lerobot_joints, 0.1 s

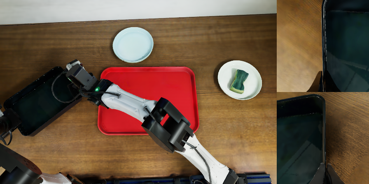R joints 53 143 115 -16 3 22, 399 271 80, 47 55 -69, 59 -77 -22, 3. L joints 50 95 56 -31 13 8, 254 491 78, 38 10 -92, 62 -77 18, 3. Camera 21 21 916, 37 0 -93, -4 -100 -2
{"right_j1.pos": 53.0, "right_j2.pos": 143.1, "right_j3.pos": 115.2, "right_j4.pos": -15.8, "right_j5.pos": 2.7, "right_j6.pos": 21.6, "right_grip.pos": 3, "left_j1.pos": 50.2, "left_j2.pos": 94.9, "left_j3.pos": 55.6, "left_j4.pos": -31.1, "left_j5.pos": 13.3, "left_j6.pos": 7.7, "left_grip.pos": 3}

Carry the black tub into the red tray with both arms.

{"right_j1.pos": 53.1, "right_j2.pos": 140.3, "right_j3.pos": 115.4, "right_j4.pos": -16.9, "right_j5.pos": 4.1, "right_j6.pos": 21.5, "right_grip.pos": 0, "left_j1.pos": 50.0, "left_j2.pos": 93.8, "left_j3.pos": 58.5, "left_j4.pos": -32.5, "left_j5.pos": 15.9, "left_j6.pos": 8.6, "left_grip.pos": 0}
